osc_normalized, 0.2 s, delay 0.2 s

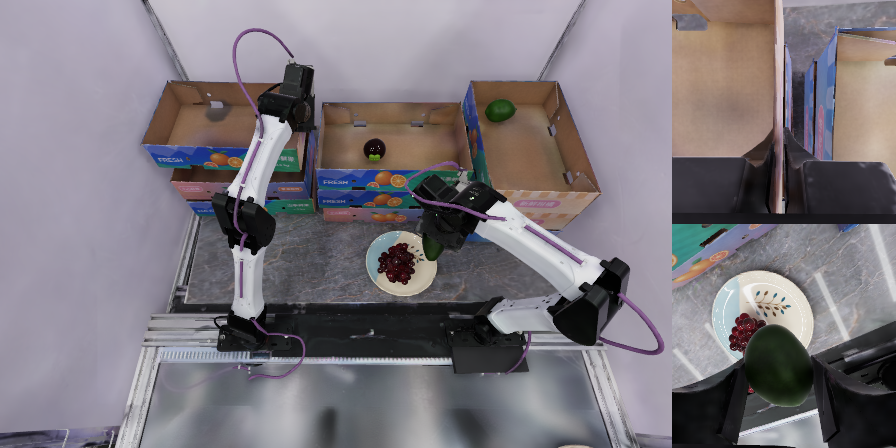R 205 -174 190, 42 -15 -90, -50 -86 -9, 59. L 518 162 278, 73 1 -69, -5 -100 -6, 4. Camera -180 47 955, 49 3 -87, -1 -100 -5

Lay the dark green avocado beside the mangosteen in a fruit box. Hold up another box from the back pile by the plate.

[-0.023, 0.024, 0.037, -0.014, -0.017, 0.081, -0.27, -0.117, -0.014, 0.027, -0.005, 0.021, -0.015, 0.98]
